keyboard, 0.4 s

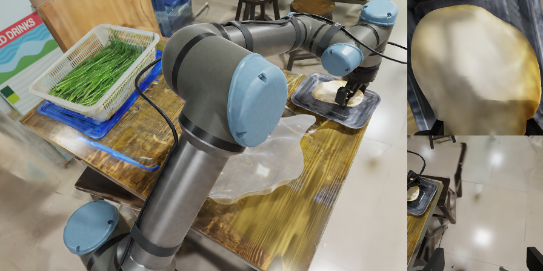R 558 332 315, 15 87 46, 95 0 -30, 88. L 361 710 635, 6 100 8, 81 -10 58, 77. Camera 768, -12 79 61, 99 15 0

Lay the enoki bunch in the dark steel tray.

L> d1 f13 w1 x10
